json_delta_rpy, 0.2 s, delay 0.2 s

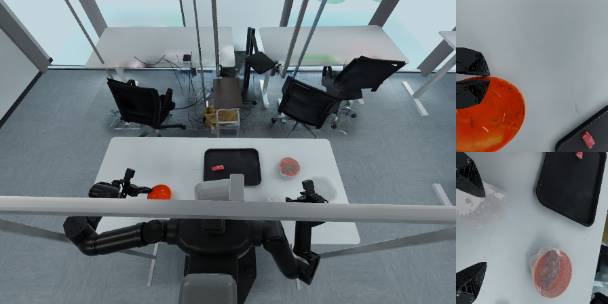R 270 -444 184, 52 22 -83, 37 -93 -2, 92. L 323 463 80, 31 -50 -81, -47 -82 32, 4. Camera -140 -47 1351, 52 0 -85, 2 -100 1

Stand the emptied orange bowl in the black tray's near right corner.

{"left": {"position": {"x": 0.5, "y": 0.1, "z": 0.0}, "grip": 0.00}}
